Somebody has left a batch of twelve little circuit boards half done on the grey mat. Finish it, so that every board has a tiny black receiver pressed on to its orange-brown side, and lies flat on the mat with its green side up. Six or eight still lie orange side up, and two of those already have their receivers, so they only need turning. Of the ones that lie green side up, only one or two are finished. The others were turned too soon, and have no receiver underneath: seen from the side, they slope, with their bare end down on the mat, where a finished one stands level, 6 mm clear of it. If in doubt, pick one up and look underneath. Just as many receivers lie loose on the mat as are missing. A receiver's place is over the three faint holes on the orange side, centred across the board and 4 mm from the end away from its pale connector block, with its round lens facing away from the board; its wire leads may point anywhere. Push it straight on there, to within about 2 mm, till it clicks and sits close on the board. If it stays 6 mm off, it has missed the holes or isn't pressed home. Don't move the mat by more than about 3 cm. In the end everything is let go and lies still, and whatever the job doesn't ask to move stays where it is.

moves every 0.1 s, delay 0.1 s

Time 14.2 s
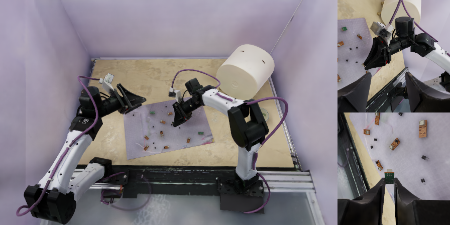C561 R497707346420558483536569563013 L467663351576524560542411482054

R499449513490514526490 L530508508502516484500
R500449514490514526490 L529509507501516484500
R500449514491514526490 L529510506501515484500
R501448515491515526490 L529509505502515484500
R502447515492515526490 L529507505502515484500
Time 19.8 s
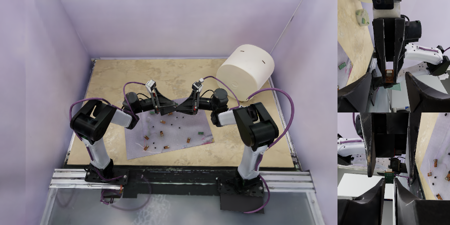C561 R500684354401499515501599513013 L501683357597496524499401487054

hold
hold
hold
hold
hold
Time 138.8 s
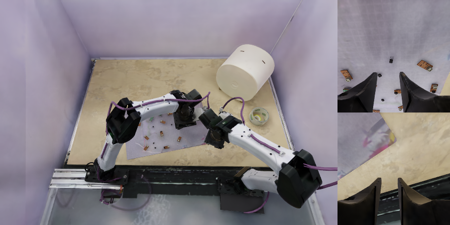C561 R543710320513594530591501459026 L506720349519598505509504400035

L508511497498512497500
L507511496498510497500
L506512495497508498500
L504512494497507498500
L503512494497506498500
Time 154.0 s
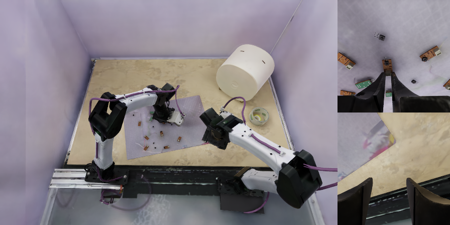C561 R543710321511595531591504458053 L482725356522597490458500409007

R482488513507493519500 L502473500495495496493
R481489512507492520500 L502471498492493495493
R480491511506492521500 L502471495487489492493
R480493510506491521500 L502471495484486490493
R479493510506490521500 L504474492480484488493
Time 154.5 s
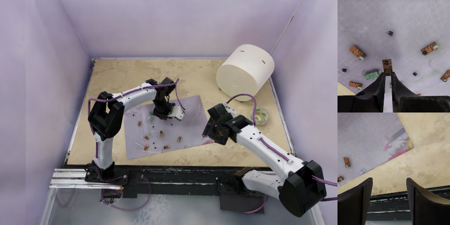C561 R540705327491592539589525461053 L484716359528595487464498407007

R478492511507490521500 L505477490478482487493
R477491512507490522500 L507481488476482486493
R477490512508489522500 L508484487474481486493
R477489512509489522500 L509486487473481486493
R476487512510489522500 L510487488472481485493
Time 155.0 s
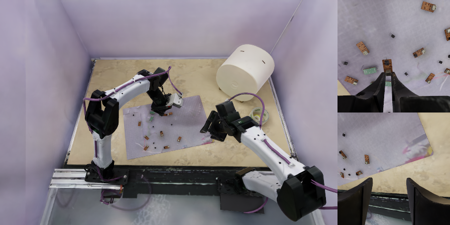C561 R535703332471586543583544467053 L486708359546585477482483403007

R476485512510489523500 L510486489472481485493
R476484513511489523500 L511485489473481484493
R476484513511489523500 L512483491473481484493
R476484512511489523500 L512483491473482483493
R476484512511489523500 L512484491473482483493
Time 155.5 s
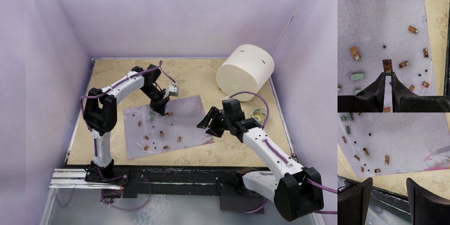C561 R530699337451573547573564476053 L488703357565570469498461408007

R477485513510489523500 L511485491473481483493
R477485512510489523500 L511484492474481483493
R477484512510490524500 L512480494475481482493
R477482511511490524500 L513473497478481481493
R477480511511490524500 L513467499480481479493
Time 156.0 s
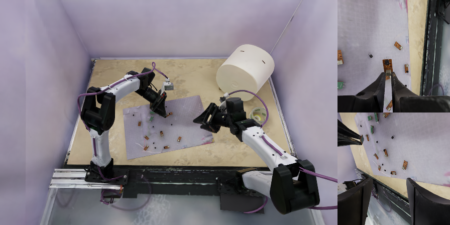C561 R525697342435558549559579485053 L490703354580551468512435425007

R478479511512490524500 L513464500481481479493
R479478511512490524500 L512464502481482478493
R480478509512490524500 L512465504481482479493
R481476509512490524500 L511465505482483479493
R481474507513490523500 L511464505483483479493
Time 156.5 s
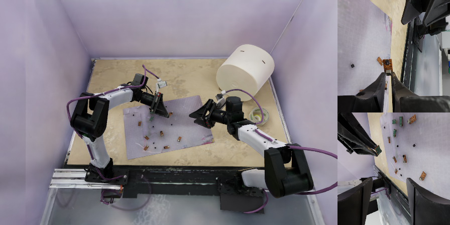C561 R519694349422538549540591493053 L493699352593530481517416448007

R482473507514490523500 L510462506484483479493
R483473505514490523500 L509461506485483479493
R484473503514490522500 L508460504485482478493
R484474500514490521500 L508461503486482479493
R484472497514490519500 L509463503486481480493
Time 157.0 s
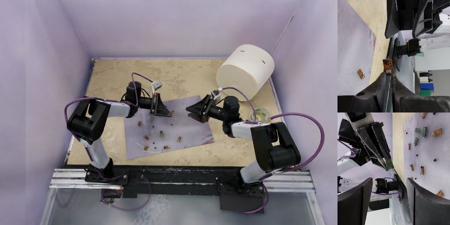C561 R514692356414516548518598500053 L495693352599512495510405471007

R485473495514491516500 L510468504488483483493
R485473493514491514500 L511475504490485486493
R485474492513492511500 L509482505493489489493
R486476493512493508500 L507489504494491492493
R486479493511494506500 L505494504496493494493
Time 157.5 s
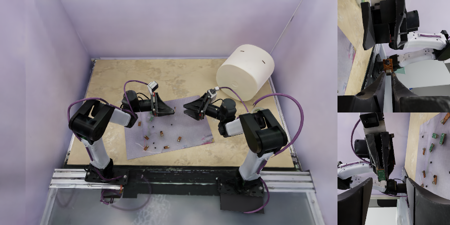C561 R510689358411502546505600505053 L499685352600498509500401484007

R487483493510495504500 L503498504497495496493
R487487494508496503500 L502500503498496497493
R487490494507497502500 L501501503499497498493
R488490496507497502500 L501502502500497499493
R488491496507498502500 L501502501
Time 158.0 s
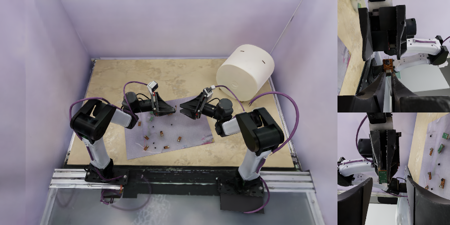C561 R505687357410499543503600509053 L499684352599496512498401486007

R492492497506498502500 L501502500
R492491496506498501500 L501502500
R493490496507498502500
R492490496507498502500
R493492496506498501500
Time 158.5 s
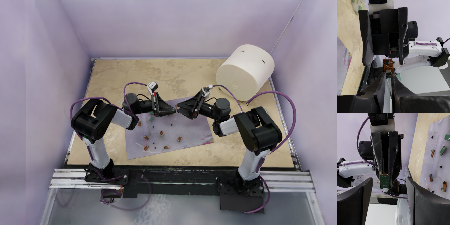C561 R503686358410498543502600509053 L500684353599495514497401486007

R494492496506498501500
R496492496506498501500
R497493495506498501500
R497494495505497501500
R498494495505497501500
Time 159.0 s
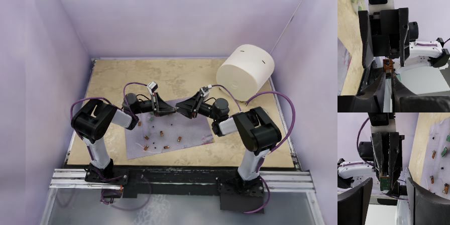C561 R502686358410498544502600510053 L500684353599495514497401486007

R498494495505497501500
R498494495505498501500
R499495496504498501500
R499497497503498500500
R500499498
hold
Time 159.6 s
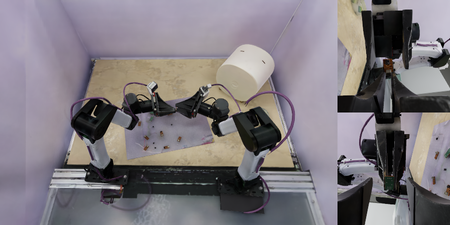C561 R501684357409495542501599514053 L500684353599495514497401486007

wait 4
R501500501500501500500
R501500502500503500500
R502500502500504501500
R503500502500504501500
R504500502500505501500
R504501501500504501500
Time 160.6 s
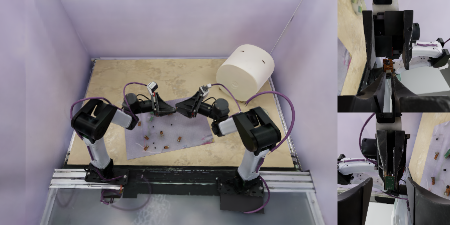C561 R501684357410495542501599515053 L500684353599495514497401486007

R503501500499504501500
R503502500499503500500
R503503499498503500500
R503503499498502500500
R503503498
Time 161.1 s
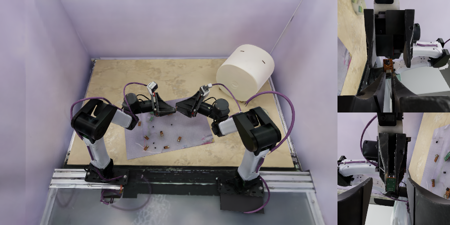C561 R501684358411494544501599515053 L500684353599496514498401486007

R502501499
hold
R500497499
R500497499
R500497499
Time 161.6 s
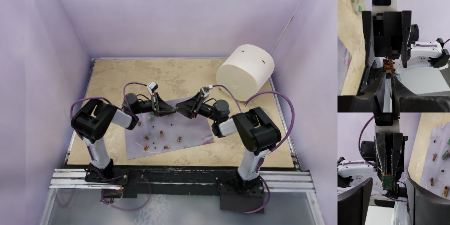C561 R502685357411495545502599514053 L500684353599496514498401486007

R500497499
R500497499
R500497499
R500498500
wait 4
R500500500500500500460
R500500500500500500460
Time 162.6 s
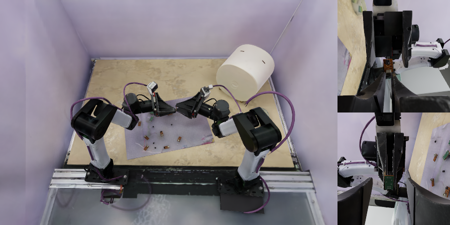C561 R502685357411495545501599514042 L500684353599496514498401486007

R500500500500500500460
R500500500500500500485
R500500500500500500488
R500500500500500500488
R500500500500500500488
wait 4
L499500500500500500521
L500500500500500500521
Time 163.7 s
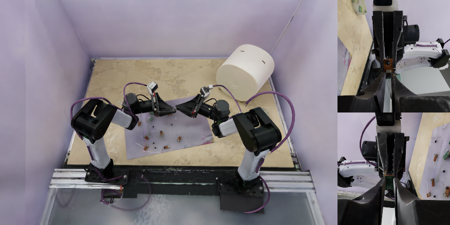C561 R502684357411494545501599514013 L500685353599496514498401486008

L500500500500500500519
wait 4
L499500500
R501500500 L498499501
R504501499 L496500501500500500509
R507501499500500499490 L494500502500500501509
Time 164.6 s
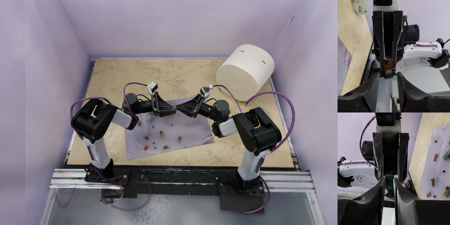C561 R502684357411494545501599514013 L500685353599496514498401486029

R511503496500500496490 L491502501501501503506
R516504496499501494490 L488503502502502505500
R522510494498501489490 L486505503504503509500
R524517492497501484490 L487507503506505512500
R525527489494500478490 L491510503508507517500
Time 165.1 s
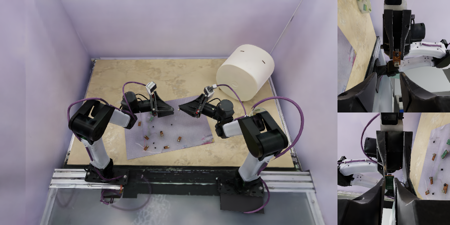C561 R507682356412498547507598517013 L497687353599502513504401484035

R525534487492500474490 L494512504509508520500
R525540485490500471490 L496516503509509524500
R525546483488501469490 L496521500509509526500
R525547483488501468490 L496526497508510528500
R526544486489502467490 L496529495507509529500
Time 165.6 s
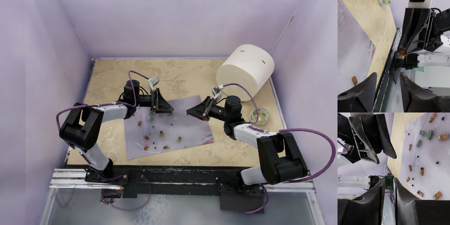C561 R516689351416525549535593512013 L496690356597525506526409469035

R527540487490502466490 L497529494507509530500
R529538487491503466490 L497529494508509530500
R530538485491503466490 L496530495508509530500
R530537482491502466490 L495534496507509530500
R529535482491502466490 L494536497506508531500
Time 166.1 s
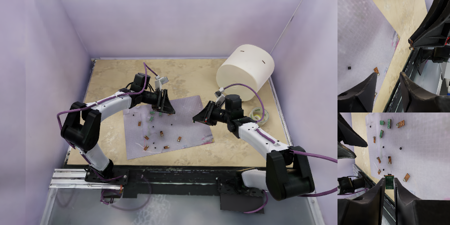C561 R525699347434556550566575503013 L498696355585553502548426452035

R528533482491502466490 L494535497506508531500
R529530483492502466490 L494532498507508531500
R530529484492502467490 L494529500508508530500
R529528486493503467490 L494529500508508530500
R528527488493503468490 L493529501508507530500
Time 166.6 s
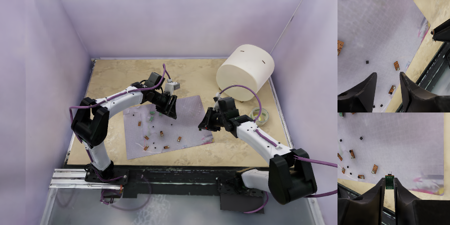C561 R532709341459579546588547497013 L499705354563578502562452438035

R524527490493503469490 L492529501508506529500
R522529491492503470490 L492528501508506529500
R519529493492503473490 L491527502508505527500
R517527494492503475490 L491527502507505526500
R515522496493503479490 L490526502506504523500
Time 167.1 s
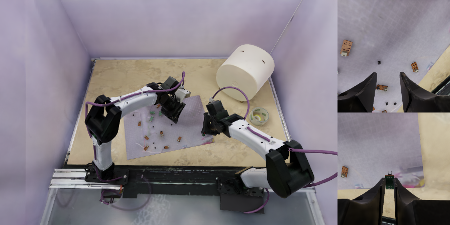C561 R536718338484590541598519495013 L499714353537593507566479428035

R512519497494503482490 L490524502505504521500
R510513497495503487490 L491518502503502515500
R509511496495503489490 L493514502502501512500
R509509496495503491490 L494512502502501510500
R507509497495503492490 L496511502501501509500
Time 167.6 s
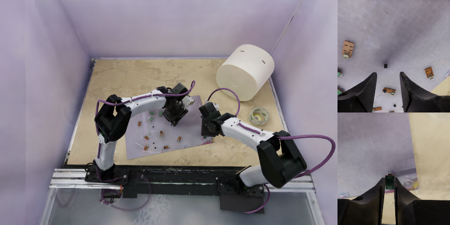C561 R537722338495592539600508494013 L497721353522597512565495424035

R507509496494502493490 L497512500500501508500
R506509496494502494490 L497513500499501508500
R506507496495502494490 L496510500499500506500
R506506497495502495490 L497508500499500505500
R505505497496502495490 L498507500499500504500
